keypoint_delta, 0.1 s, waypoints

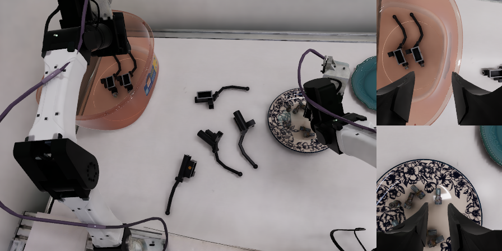R 244 794 403, 26 61 75, 95 -2 -32, 25. L -300 616 542, 5 70 72, 100 -2 -5, 51. Camera 876, -15 90 42, 99 16 0

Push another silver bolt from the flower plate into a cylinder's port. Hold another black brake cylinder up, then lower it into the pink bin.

R500500499503500499495500503 L538507484552516441559511501
